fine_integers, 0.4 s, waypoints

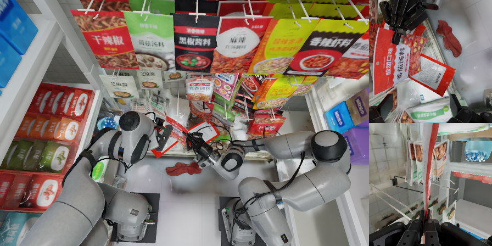R 379 29 333, 59 78 20, -80 60 2, 4. L 327 161 411, 27 -13 -95, -87 40 -30, 90. Camera -37 23 1277, 45 1 -89, 4 -100 1
37945,2879,33297,-6151,12690,7864,377,32681,16107,41085,-15921,24917,-3825,8958

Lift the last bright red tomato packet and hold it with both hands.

37119,2243,34811,-5989,12265,7684,0,32700,16087,41089,-15930,24920,-3842,8960
